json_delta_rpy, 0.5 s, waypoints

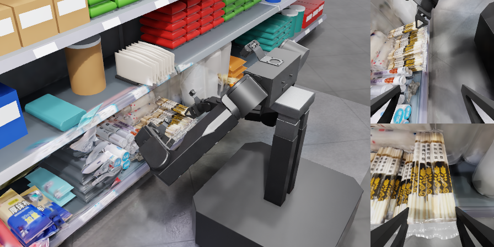R 638 -213 150, 80 -2 -60, -1 -100 1, 68. L 524 159 248, 20 -79 -57, -94 1 -34, 96. Base. Camera -412 1288 1325, 48 -67 -56, -81 -58 0

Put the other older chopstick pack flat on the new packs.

{"right": {"position": {"x": 2.3, "y": 33.2, "z": -31.4}, "rotation": {"roll": -0.3, "pitch": 0.7, "yaw": 0.6}, "grip": 0.26}}
